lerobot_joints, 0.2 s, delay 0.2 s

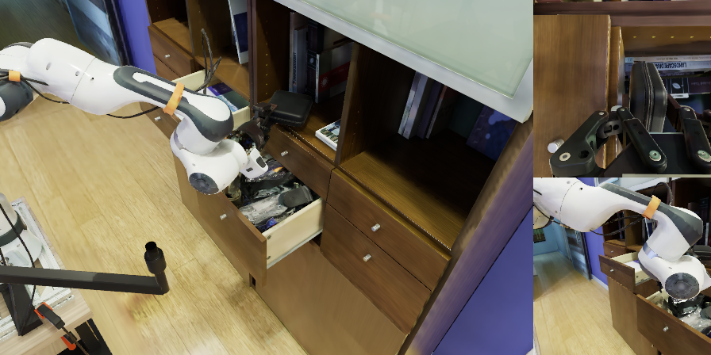R joints -28 27 -13 -97 107 112 -34, 723 -328 389, 92 38 -8, 8 3 100, 46. Camera 102 -1038 1056, 47 55 -69, 76 -64 0
{"j1.pos": -28.3, "j2.pos": 26.8, "j3.pos": -12.9, "j4.pos": -97.2, "j5.pos": 106.8, "j6.pos": 112.0, "j7.pos": -33.6, "grip.pos": 52}

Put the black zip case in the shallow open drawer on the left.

{"j1.pos": -26.9, "j2.pos": 8.8, "j3.pos": -17.0, "j4.pos": -112.2, "j5.pos": 85.1, "j6.pos": 113.9, "j7.pos": -25.6, "grip.pos": 7}
